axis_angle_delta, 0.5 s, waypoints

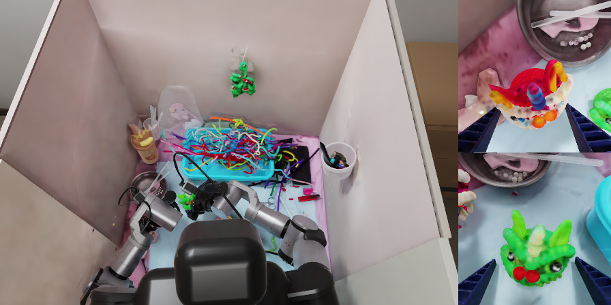R 426 87 23, 32 56 -77, 87 -50 0, 103. L 350 213 57, 25 23 -94, 68 -73 1, 87. Camera -20 -38 1319, 44 -2 -90, -7 -100 -1

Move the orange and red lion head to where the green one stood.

right position: -0.6 -1.2 6.1; rotation: 0.64 -0.68 0.35 0.2; gripper: 6.2
left position: 0.0 0.0 0.0; gripper: 8.3
